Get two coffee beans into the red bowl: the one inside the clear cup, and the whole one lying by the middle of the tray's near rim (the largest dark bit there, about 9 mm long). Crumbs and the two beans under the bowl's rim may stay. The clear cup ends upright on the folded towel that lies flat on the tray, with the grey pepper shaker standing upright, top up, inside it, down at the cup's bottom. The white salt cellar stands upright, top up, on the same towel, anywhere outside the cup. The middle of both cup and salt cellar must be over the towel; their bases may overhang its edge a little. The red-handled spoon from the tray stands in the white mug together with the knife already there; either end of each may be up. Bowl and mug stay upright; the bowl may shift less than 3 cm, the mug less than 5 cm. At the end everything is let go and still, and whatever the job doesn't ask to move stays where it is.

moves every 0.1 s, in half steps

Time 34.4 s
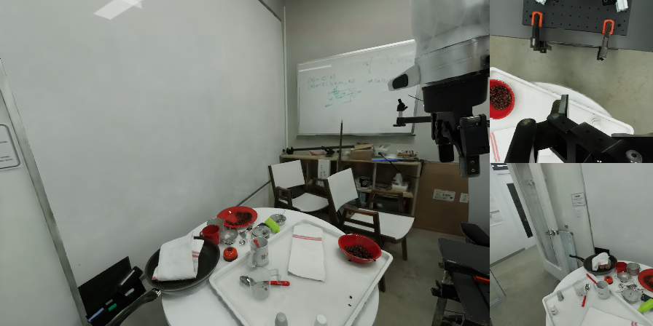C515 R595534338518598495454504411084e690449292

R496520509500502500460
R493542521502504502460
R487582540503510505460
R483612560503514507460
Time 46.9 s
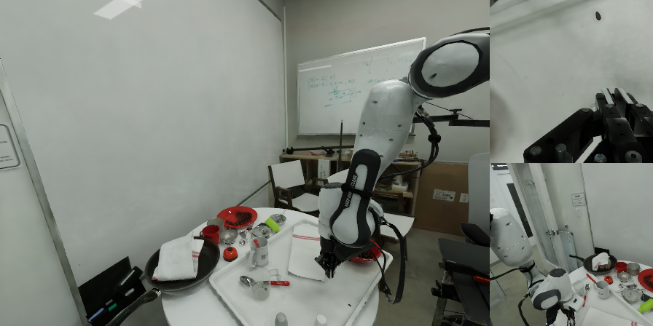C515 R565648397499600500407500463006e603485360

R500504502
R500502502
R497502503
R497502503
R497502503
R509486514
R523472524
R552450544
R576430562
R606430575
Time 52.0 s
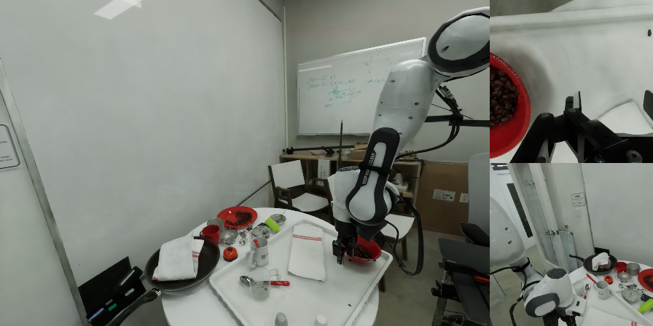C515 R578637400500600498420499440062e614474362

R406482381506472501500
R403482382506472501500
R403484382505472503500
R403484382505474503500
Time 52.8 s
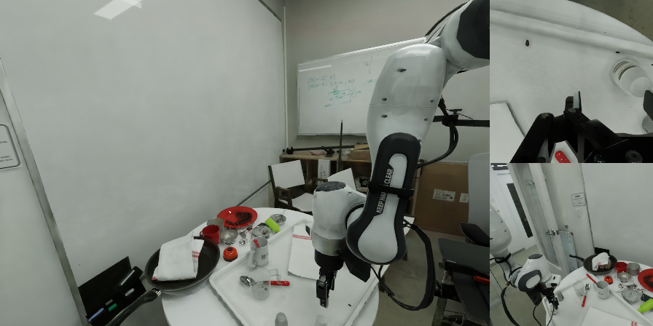C515 R547635363499600499440499420062e599474342

R437520435502482500500
R462522467502488498500
R482520490502494498500
R495514503
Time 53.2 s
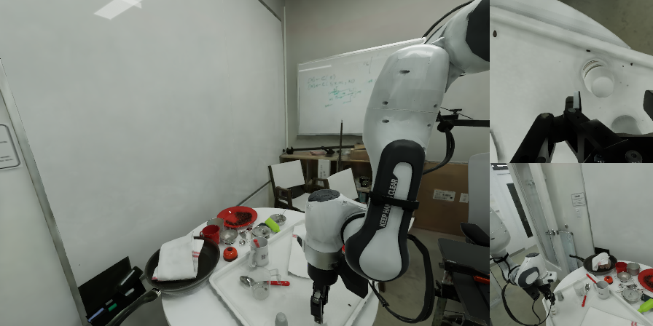C515 R541637356499600499445499417062e595476338

R500508508
R501504506
R501502506
R501502504
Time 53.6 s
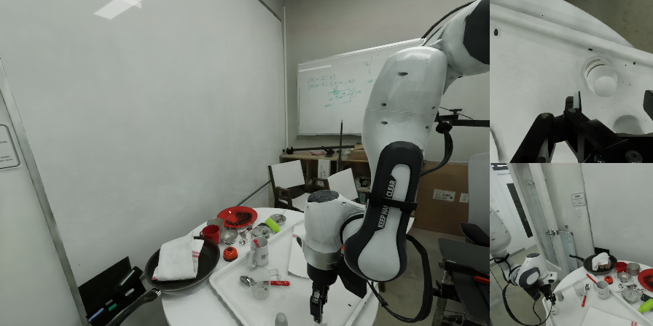C515 R541637357499600500445499417062e595477338

hold
hold
hold
hold
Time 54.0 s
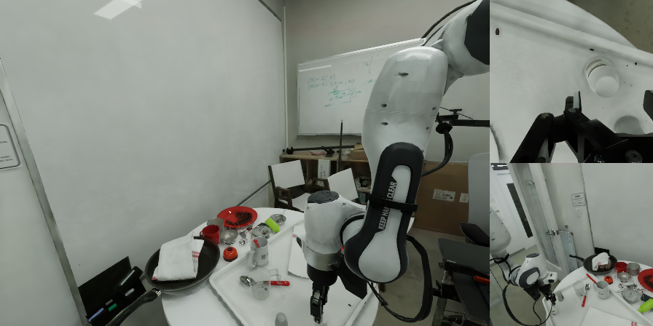C515 R541638357499600500445500416062e595477337

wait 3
R500516498
R500534498
R501552496
R500564498
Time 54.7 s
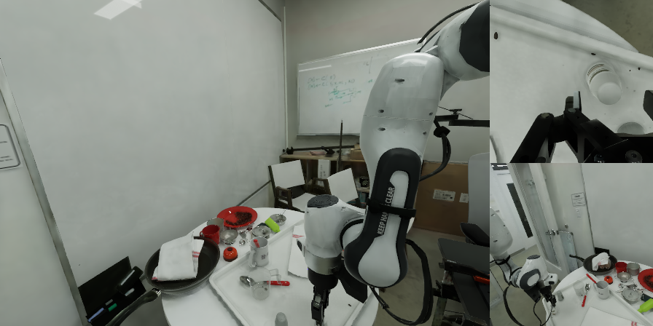C515 R542641357501600500445500416062e593480338

R496566499
R494566501
R491546502
R489528502
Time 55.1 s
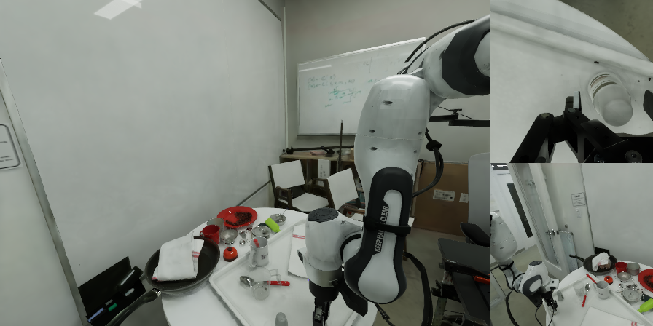C515 R543650356501600500445500416062e590486339

R489512502
R489502502
R491498502501500504460
R493498503501500504460
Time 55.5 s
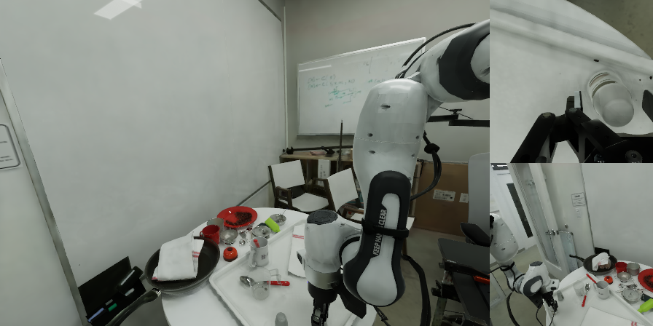C515 R542651356501600500445500416055e589487339

R496498501501500504460
R498500500502500502460
R502500498500500502460
R504500499500500500462
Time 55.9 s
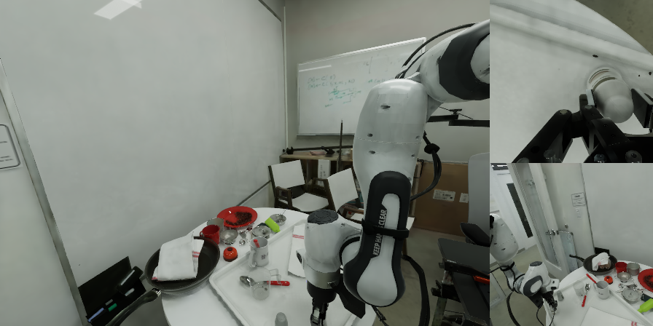C515 R541650357499600500445500416038e589487339

R504500499500500500462
R505500497500500500462
R504478499
R504456499
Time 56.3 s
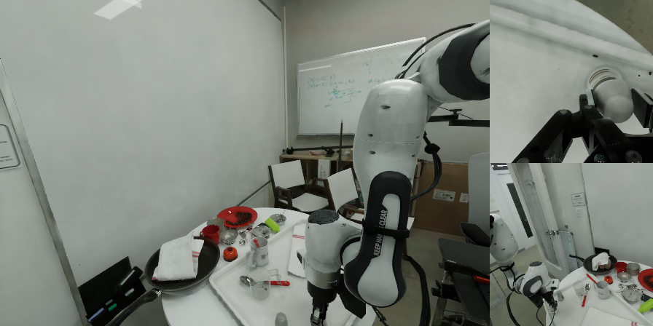C515 R541650357499600501445500416038e589487339

R504428499
R504400499
R507410497
R513430495
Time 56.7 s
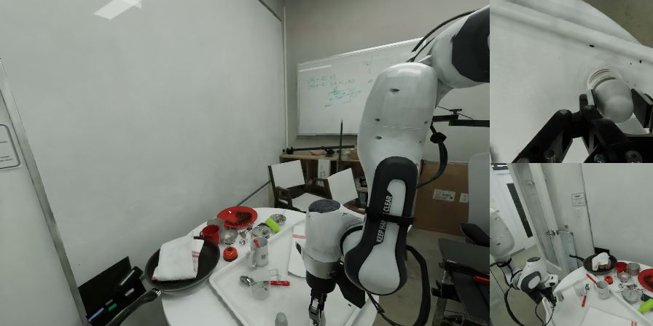C515 R539642357497600501445499416038e592481338

R518456494497500495490
R518474494497500493490
R516482493497500493490
R512484494497500495490
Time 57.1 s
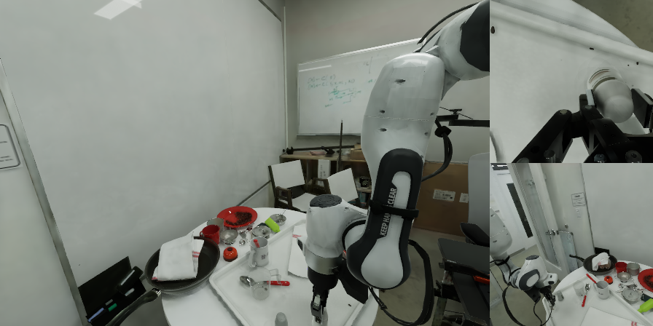C515 R541640357498600501445500416038e594478337

R507482497
R505484497
R502490498
R500496498
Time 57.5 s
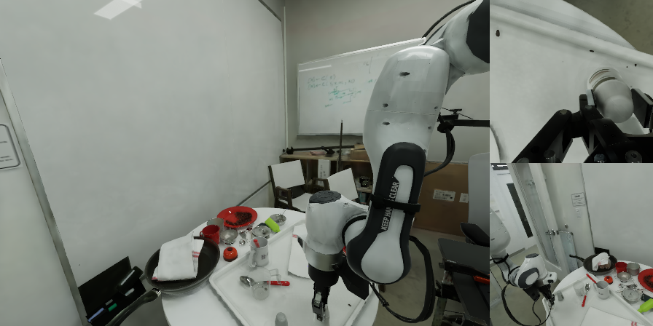C515 R542637357499600501445500416038e595476337

hold
R498504500
R498504500
R498504500
R498504500
R498504502
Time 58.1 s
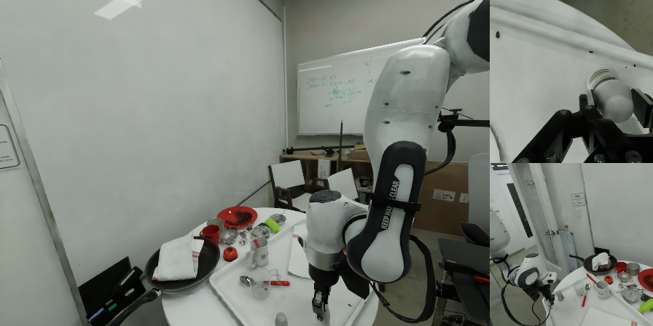C515 R542637356499600500445500417038e595476337

R498504502
R498504502
R498504502
R498504502
R498504502
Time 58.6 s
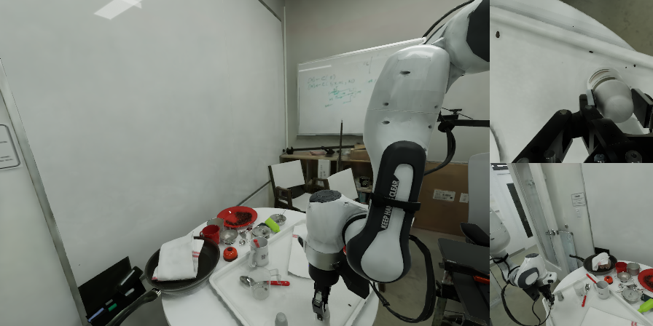C515 R542637356499600500445500416038e595476337

R498504502
R498504502
R498504502
R496502501
R496502501
R496502501
R496502501
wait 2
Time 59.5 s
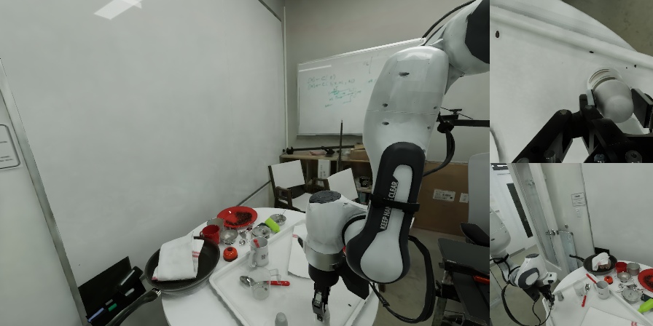C515 R542637356499600500445500416038e595476337

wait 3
R501494521
R505488542
R512484585500504500490
R517480618
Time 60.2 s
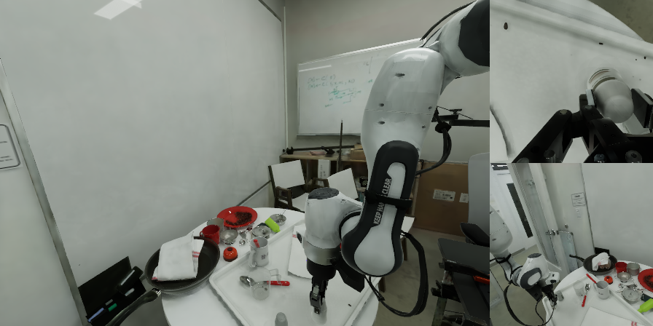C515 R542637363498600501445499417038e596477341

R523484645498506498490
R525488655499506496490
R525496655497504495490
R521504652497504495490
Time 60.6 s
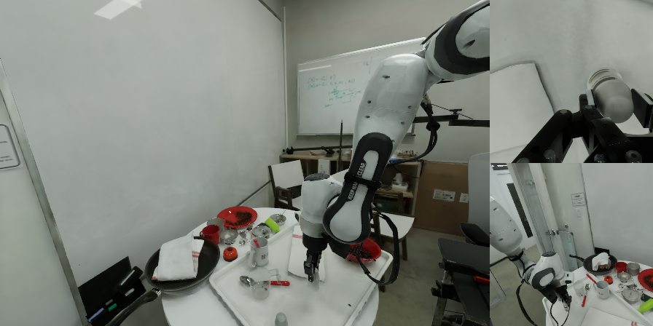C515 R545634384497600501442499419038e601477350

R520508650497502495490
R516512649497504495490
R513512651
R513512653497504495490
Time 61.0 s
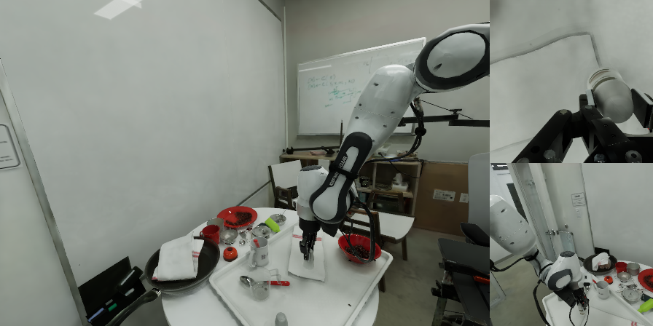C515 R549635411498600501439499421038e605483361

R513514653
R513516653497504497490
R508534627
R504550603
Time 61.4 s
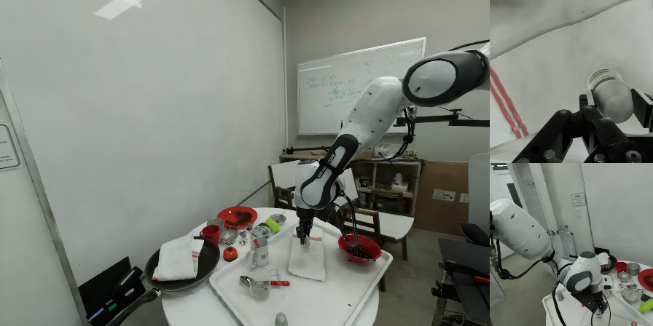C515 R552637433498600501437499422038e609491370

R497564567
R493570539
R489562520
R490552510
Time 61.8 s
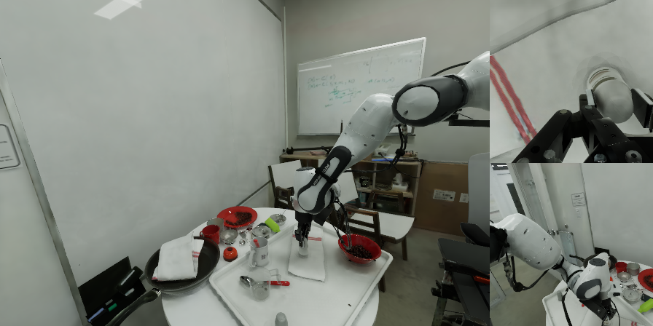C515 R553646439498600501437499422038e609501374

R492530506
R495512505
R497502503
hold
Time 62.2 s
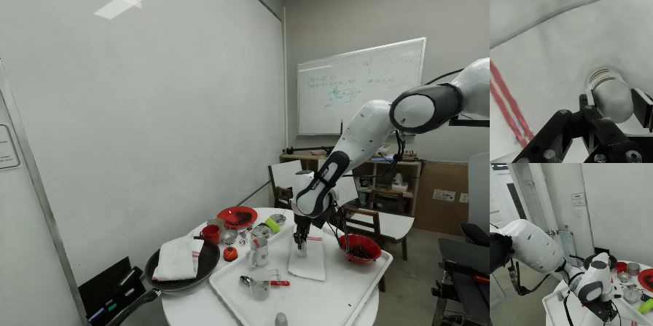C515 R552649440497600501437499422038e608505375

hold
hold
R500498498499498496520
R500498498500498498520
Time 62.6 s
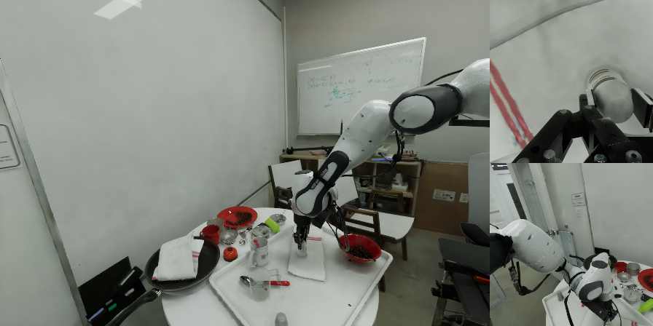C515 R552649440498600500437499422040e608505375

R500498498500500498520
R500498498500500498515
R500498498500500498506
hold
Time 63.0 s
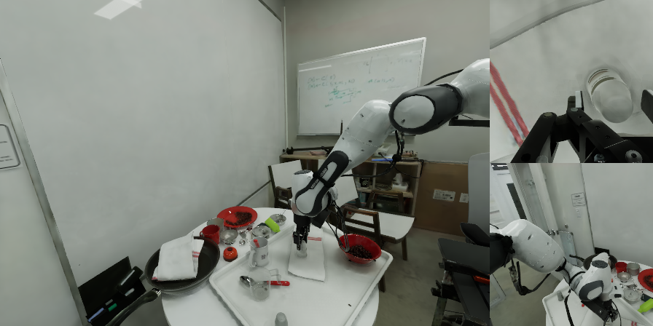C515 R552649440498600499437499422058e608505375

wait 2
R503500503
R503500503
R503500503
R503500503
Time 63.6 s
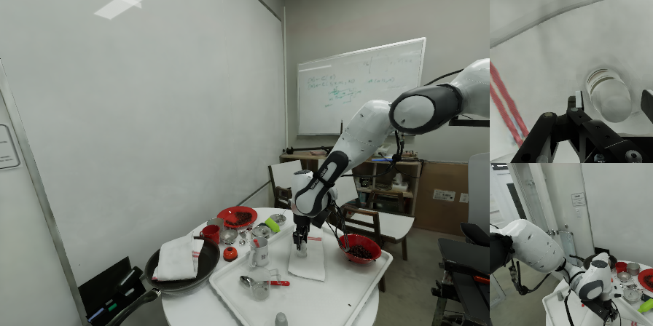C515 R552649440499600500438499422058e608505374

hold
hold
hold
hold
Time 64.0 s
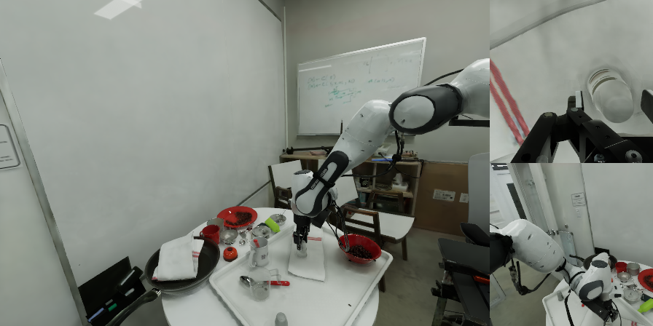C515 R552649440499600500438499422058e608505374

hold
hold
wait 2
R500478500
R500456500
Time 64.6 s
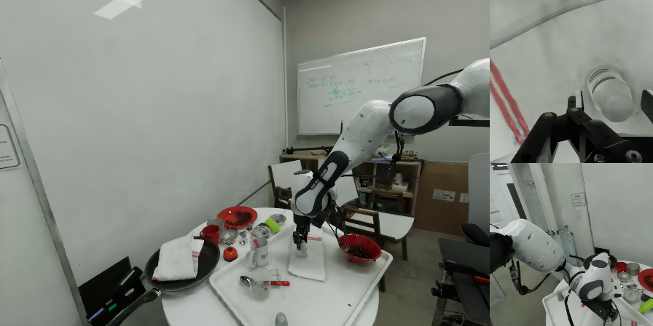C515 R552648440499600500437499422058e608504374

R492420488501494504500
R487388475502486509500
R474400441502470519500
R464422412504454528500
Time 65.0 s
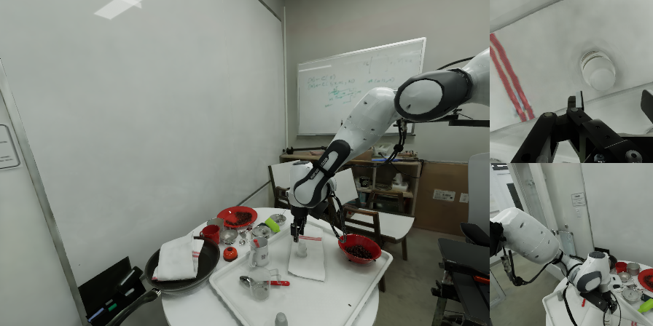C515 R547637439495600502442498418058e609497373

R457452392504444536500
R458474386506440538500
R459482388507440541500
R458480394509438541500
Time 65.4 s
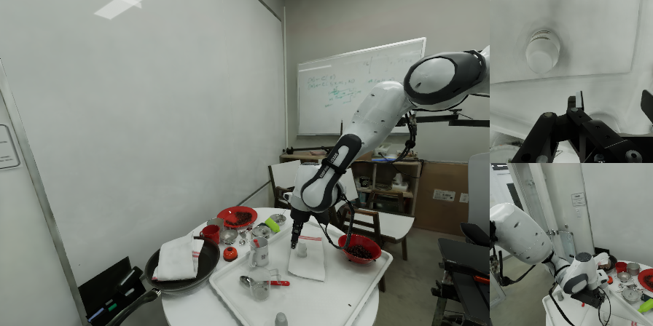C515 R538635424477597500468492406058e615491374

R455478400511438541500
R450476403511438543500
R445482406511440543500
R440490409510440545500
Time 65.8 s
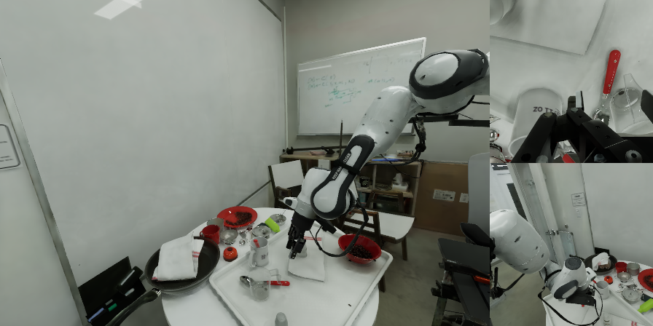C515 R530633409461592493499492400058e622493380

R441500423511446543500
R443506436511452541500
R457504462510468531500
R471498481507482522500
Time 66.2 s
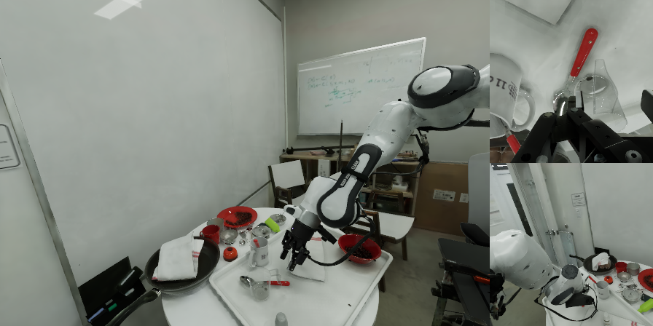C515 R524635398451586485521495402058e628501385

R480490500507492516500
R482484506506496512500
R486482507506496512500
R488484508506496510500
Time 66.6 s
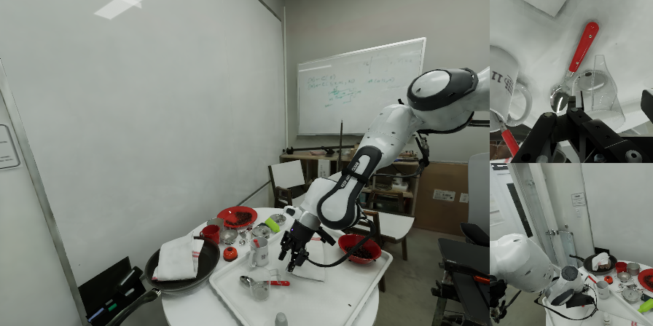C515 R523635398449585485523497403058e629502386

R492488506504498509500
R498494502
hold
R501500494
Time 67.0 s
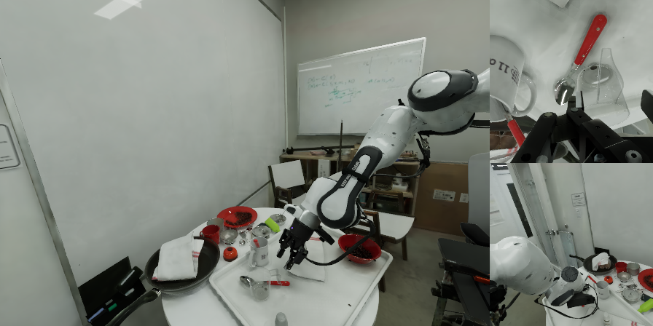C515 R522634399446583486524499403058e630503387

R501500494
R503498495
R503498497
R502498498
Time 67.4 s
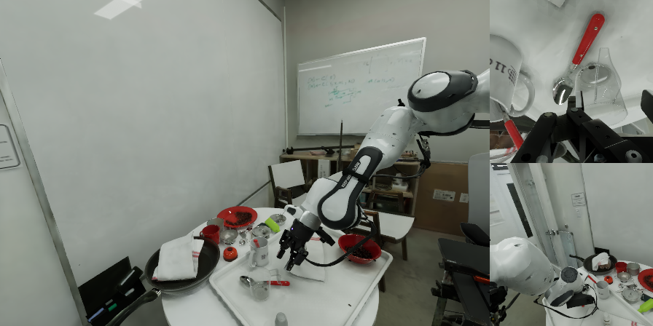C515 R522634398446583486524499403058e630504387

hold
R504498501
R504498501
R502498500
R502498500
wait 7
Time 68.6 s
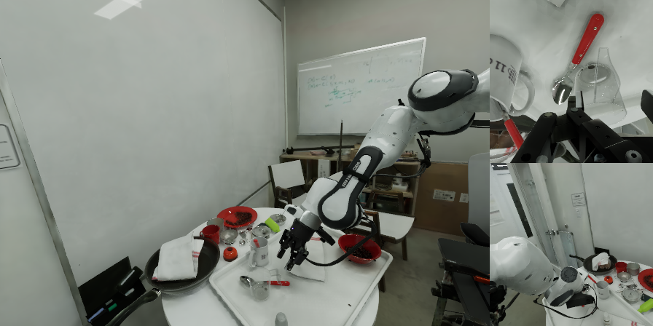C515 R522634398446583486524499403058e631503387

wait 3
R494514499500504498500
R486526497500508498500
R477542493500510498500
R465552490500512500500
R458556495500512500500
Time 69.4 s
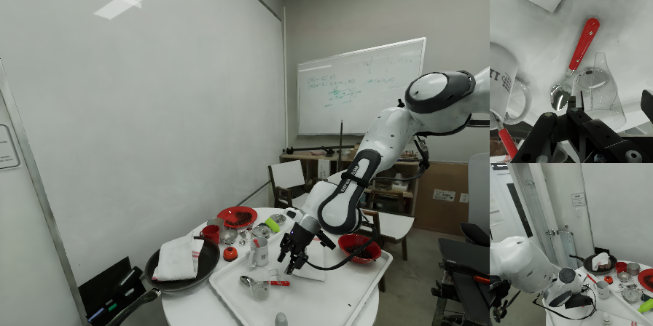C515 R521637397447584488521499402058e627504386

R455558498500510502500
R462548504500508502500
R472536508499506504500
R479526512499506504500
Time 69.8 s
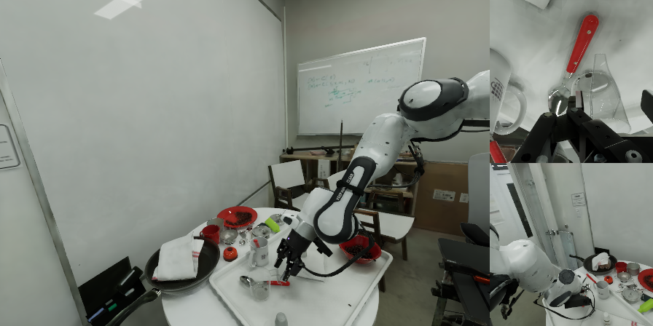C515 R518641395447584489519499402058e623508384

R483522513
R486518509500504502460
R486518507500504502460
R487516505500502502460
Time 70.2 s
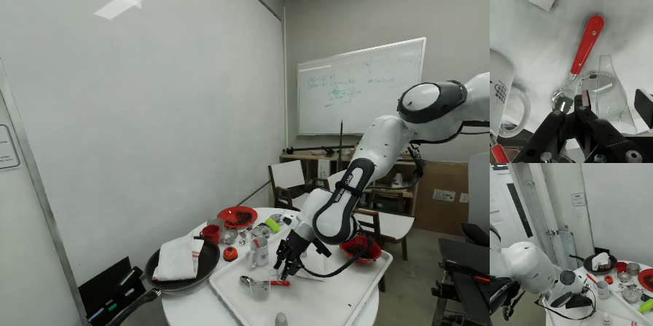C515 R517642396446584489518499402047e622509385

R489512502500502502460
R492506500500500500463
R496502499500500500471
R498500498500500500472
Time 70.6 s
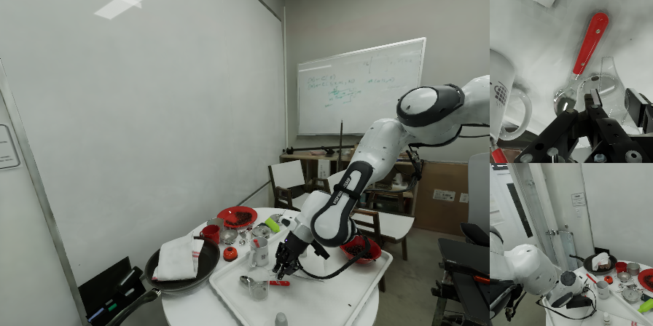C515 R516644397445583490517499401028e622511385

R502500498500500500472
R504480499
R504460499
R504430499
R505398497
R510408494
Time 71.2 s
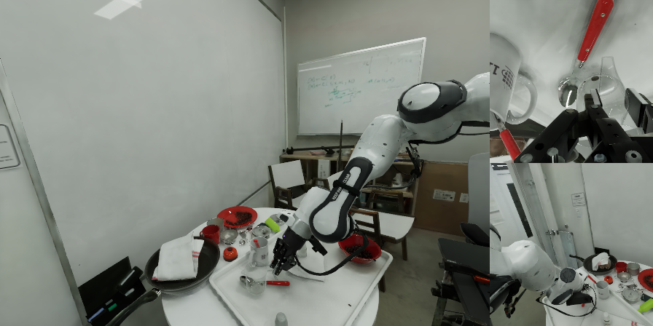C515 R513638398444582491516500401028e622509384

R519430490
R528460486497496493490
R530478484495496493490
R528484486495496495490
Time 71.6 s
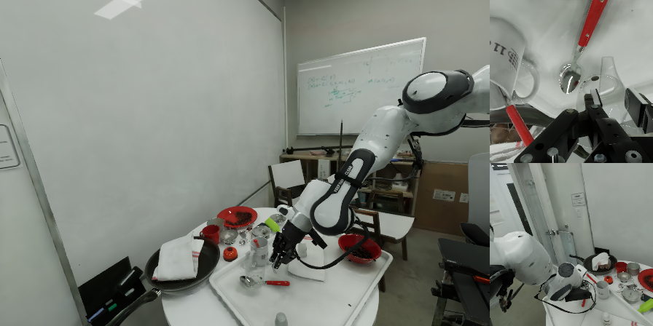C515 R514633398444583491516500401028e623503383

R523484489497498495490
R514486491
R506490493
R499494496
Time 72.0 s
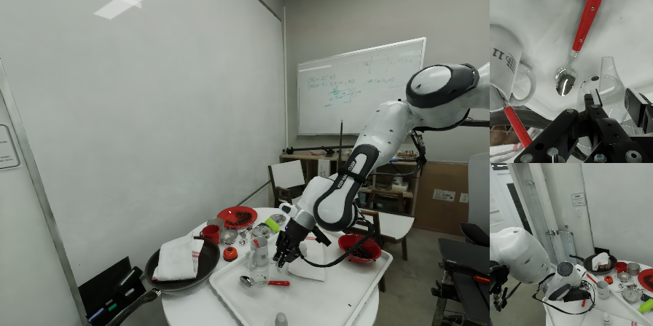C515 R517631397446583490517499401028e624500383

R496500499
R496502501
R495504503
R495504503
R495504503
R495504503
R495504503
R495504503
R495504503
R495504503
R495504503
R495504503
R495504503
R498504502
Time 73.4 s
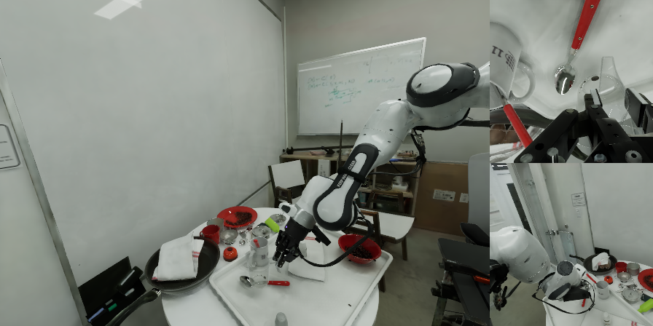C515 R516630397446583490517499401028e624500383

R498504502
hold
hold
hold
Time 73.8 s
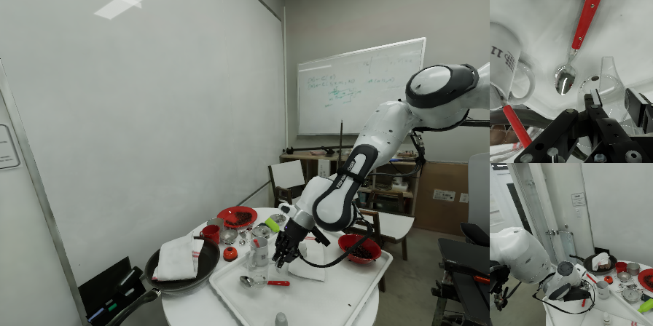C515 R516631397446583490517499401028e624500383

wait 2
R523490507503496497490
R542482515504494491490
R581466530508490481490
R618450541512484472490
R650440546516480465490
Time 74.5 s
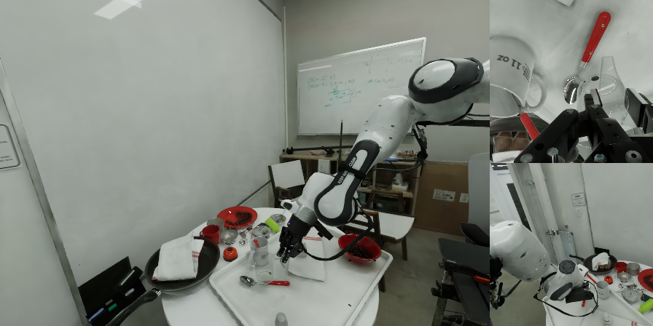C515 R523629403452587492519501402028e626495382

R672434549517476461490
R682440549517476459490
R686446548515476458490
R686454546515476458490
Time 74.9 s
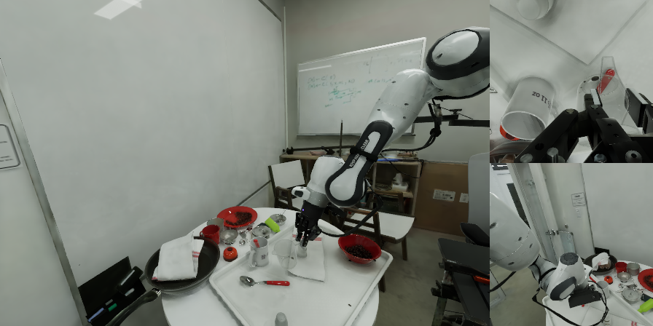C515 R542624412467594495527505404028e630482378

R685460545515476458490
R680464546515476458490
R678464546515476460490
R674464547515476460490
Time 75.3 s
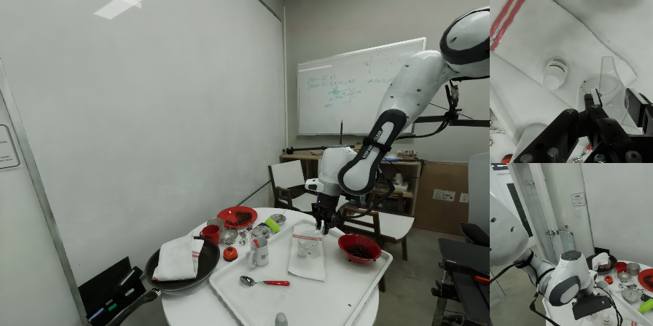C515 R569619424487599502537507407028e634472372

R670464546515474460490
R668466546515476458490
R666466545515476458490
R666466545513476460490
